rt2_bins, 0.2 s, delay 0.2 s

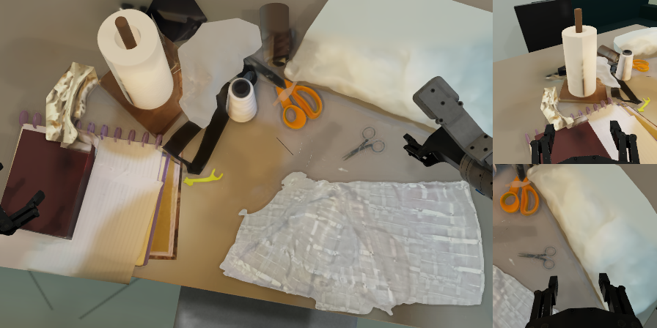R 460 -169 160, 53 31 -79, 74 -62 25, 53. L 264 429 179, 88 -39 -26, -41 -91 -2, 72. Camera 173 65 999, 21 4 -98, 17 -99 0

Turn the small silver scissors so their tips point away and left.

0 127 139 120 115 135 153 103 128 128 128 128 128 128 0
